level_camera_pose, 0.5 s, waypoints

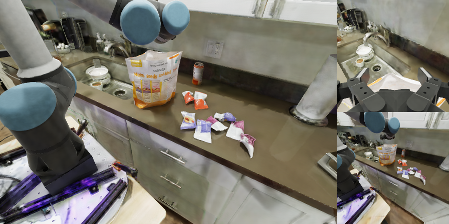R -57 191 743, -28 42 86, 95 1 31, 85. Camera 530, 2 62 78, 100 -3 0
R486548436472542586595501531085

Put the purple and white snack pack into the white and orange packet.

R487536431478571567595500531085
